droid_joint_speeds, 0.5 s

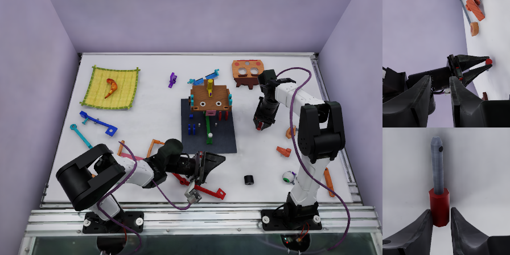R joints 8 113 81 -49 5 33, 363 -245 23, 13 -7 -99, -42 -91 1, 16. L joints -52 89 24 49 43 111, 167 -58 130, -10 -97 -21, 17 19 -97, 20. Camera -164 54 954, 49 -2 -87, -2 -100 1

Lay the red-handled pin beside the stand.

[0.01, 0.00, -0.01, 0.00, 0.01, 0.01, 1.00, 0.00, 0.00, 0.00, 0.00, 0.00, 0.00, 0.77]
